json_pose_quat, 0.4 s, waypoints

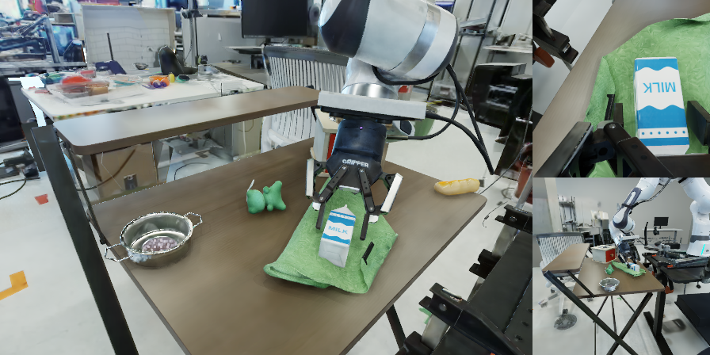R 504 105 33, -34 55 -76, 85 52 -1, 60. Camera 280 442 312, 68 -57 -46, -62 -78 5
{"arm": {"position": [0.504, 0.105, 0.033], "rotation": [0.302, -0.461, -0.818, -0.165], "gripper": 0.060}}

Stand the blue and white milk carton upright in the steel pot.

{"arm": {"position": [0.506, 0.104, 0.030], "rotation": [0.302, -0.462, -0.817, -0.169]}}
